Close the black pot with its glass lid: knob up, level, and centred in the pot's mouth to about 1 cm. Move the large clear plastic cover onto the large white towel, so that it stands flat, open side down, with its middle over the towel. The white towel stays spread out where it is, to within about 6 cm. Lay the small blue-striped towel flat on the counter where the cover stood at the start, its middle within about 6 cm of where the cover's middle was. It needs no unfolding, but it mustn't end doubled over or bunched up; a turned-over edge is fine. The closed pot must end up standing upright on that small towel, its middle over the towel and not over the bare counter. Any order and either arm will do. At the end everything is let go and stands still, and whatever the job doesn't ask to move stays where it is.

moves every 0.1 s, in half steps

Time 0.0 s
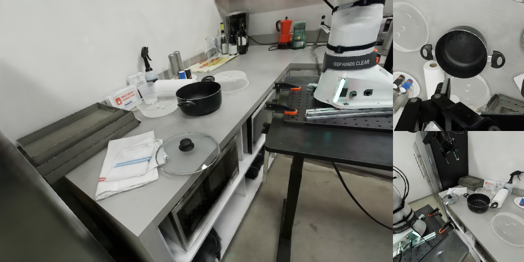C533 R513500446488596527463521410088e632428382

R509508516498500499460
R518518532496500499460
R536534564492500497460
R550548591491498497468
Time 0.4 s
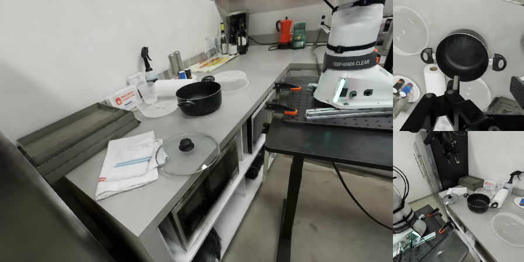C533 R516503449489596525462519409062e632428383

R562562621488498493477
R570572639488496493487
R573578648486496491500
R574580651486496491500
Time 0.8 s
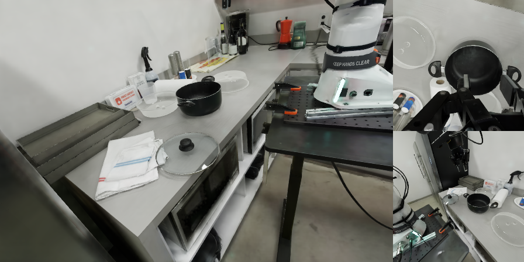C533 R527512467491598517462512408044e629426387

R573580650486496491500
R571578654486496491500
R570574658487496489500
R569574660485496488500
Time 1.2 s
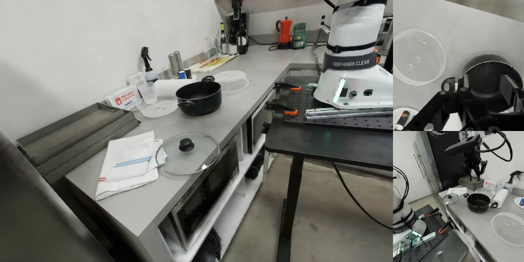C533 R540524487495599509463506407044e620423396

R561570652484498490500
R554568643486498491500
R541556621490498492500
R528546602492496493500
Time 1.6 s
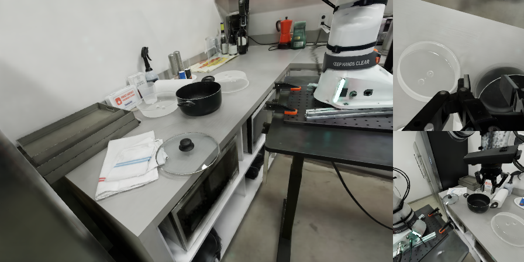C533 R550533504499600502464501407044e609422407

R512528571495496496500
R500514547
R496502528
R495498519
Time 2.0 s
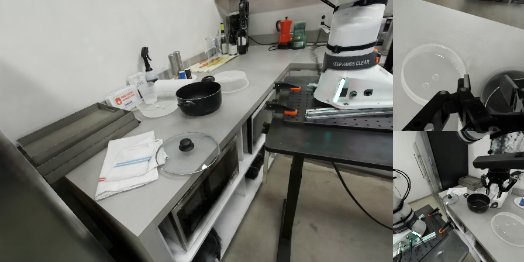C533 R551536510500600500464500407044e602423412

R496496516
R497496514
R500498513
R501500509
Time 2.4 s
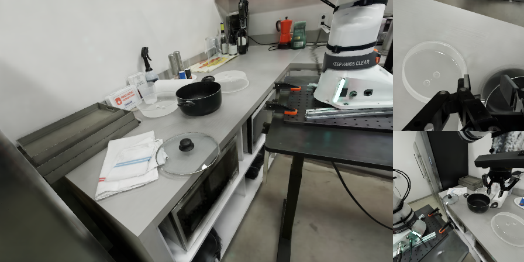C533 R551536511499600501465500406044e602423413

R502502505
hold
hold
hold
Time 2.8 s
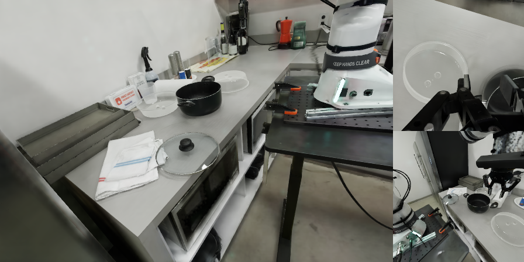C533 R551536512500600500465500406044e601423414

R500498496
R500498496
R500498496
R500498496
R500498496
R500498496
R495512509500496500500
R489524519500492500500
R477552545500482500500
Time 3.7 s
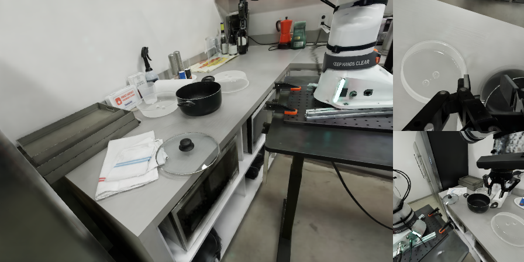C533 R550537512499600499467499405044e599424415

R468578569501474498500
R459606600503466497500
R455628622506462496500
R451640633506458496500
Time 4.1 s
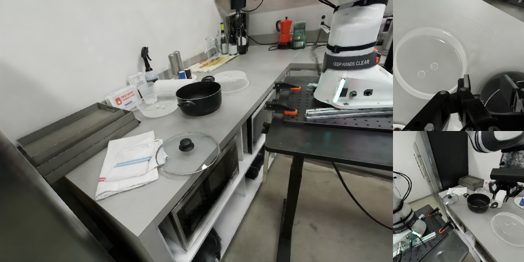C533 R545549521498600498483497401044e587429425

R449644639506456496500
R446644640506456496500
R446640642508456496500
R447640638507458498500
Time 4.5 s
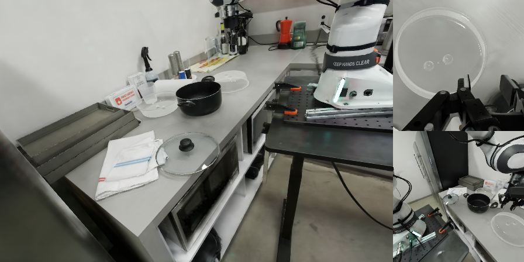C533 R537569536500600497506497400044e571443441

R448640634506458500500
R455638616506458500500
R463636599508458501500
R475614574508464501500
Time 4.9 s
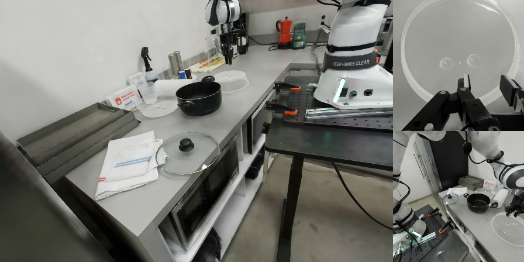C533 R533586547501600496524496403044e565459454

R482592555508472501500
R487554542508482501500
R491524535508490501500
R493502531510494502500
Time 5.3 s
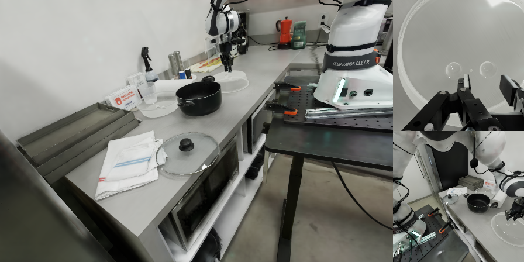C533 R531599551501600496535496406044e564468460

R494494528510496502500
R497494525508498501500
R498498523508498501500
R499500519506500500500
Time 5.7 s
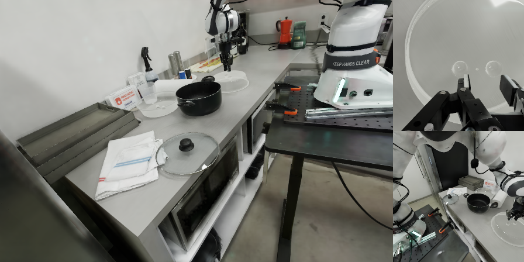C533 R530598553500600498536498407044e564469460

R501502513
R502504507
R501504503
hold
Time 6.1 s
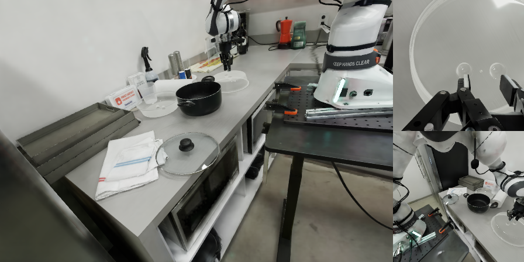C533 R530598554500600500536500407044e564469460

hold
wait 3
R503514499
R503530497
R503542497
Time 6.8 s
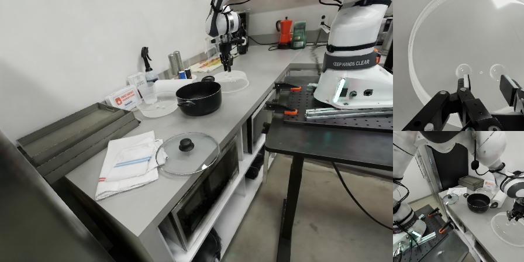C533 R531600554500600500536499407044e564470461

R503548499
R502542501
R499534502
R499526504
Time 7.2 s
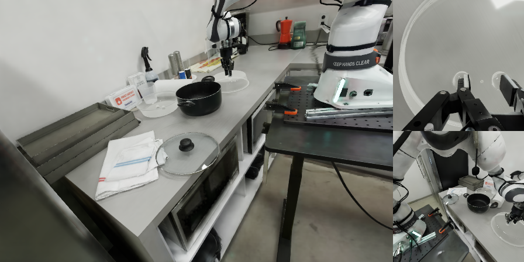C533 R531606553501600499536499407044e564474462

R497520503
R497514503
R497508501
R500508500
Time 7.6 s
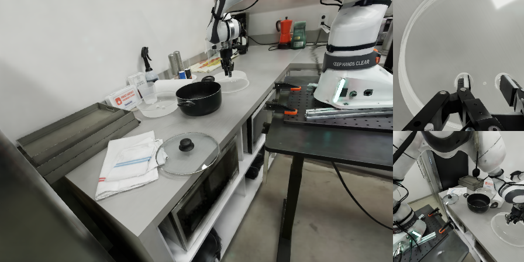C533 R531608554500600500536500407044e563475463

R500508500
R500508500
R500508500
R500508500
R500506500
R500506500
R500506500
R500506500
R500506500
R500506500
R500506500500498500460
R500506500500498500460
R501506498500498500460
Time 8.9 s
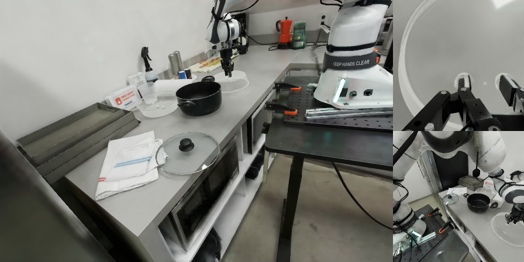C533 R531608554500600500536500407042e564475463

R501506498
R501506498
R501506498
R501506498
R501506498
R501506498
R501506498
R501506498
R504490500
R508476503
R535468519500504500490
R561460537500510500490
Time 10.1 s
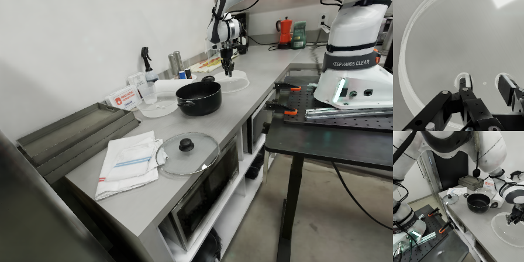C533 R532607555500600500535500406040e565475463

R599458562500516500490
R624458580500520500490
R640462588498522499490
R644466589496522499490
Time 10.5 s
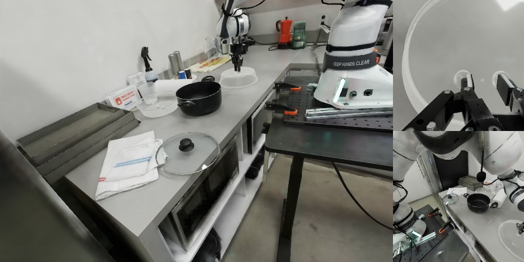C533 R551605567500600502524502403032e573476468

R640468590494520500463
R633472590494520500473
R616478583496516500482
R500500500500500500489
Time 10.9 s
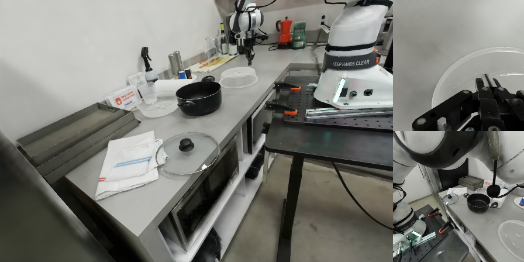C533 R573603580500600502512502401001e582482473

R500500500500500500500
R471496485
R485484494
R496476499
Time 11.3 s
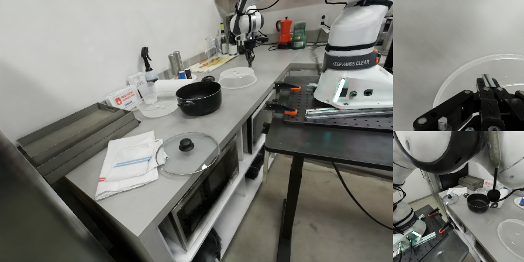C533 R571606579499600501512501401000e582484474

R498476499
R498476499
R491454495501496498540
R484434490501494498540
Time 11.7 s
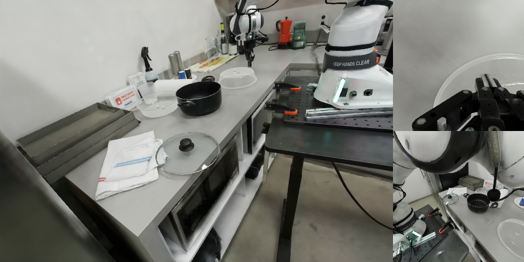C533 R571605579499600502513502401007e582483474

R451424471499488497540
R422424446497484497532
R394444418493480495523
R377464399491480495515
